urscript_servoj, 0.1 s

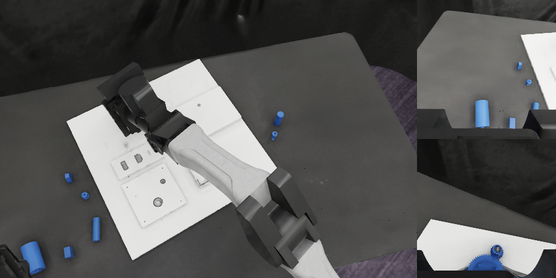R joints 27 147 125 -8 0 0, 604 60 41, 76 39 -52, 45 -89 -1, 47. L joints 11 61 44 -23 2 2, 297 303 133, 76 11 -64, 14 -99 0, 32. Camera 159 -2 780, 40 -13 -91, -29 -96 1
servoj([0.4736, 2.5741, 2.1749, -0.1434, 0.0054, 0.0067]) # right
rq_move(92) # right
servoj([0.1935, 1.0581, 0.7671, -0.4022, 0.0429, 0.0318]) # left
rq_move(146) # left

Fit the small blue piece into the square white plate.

servoj([0.4683, 2.4999, 2.1963, -0.2203, 0.0139, 0.0092]) # right
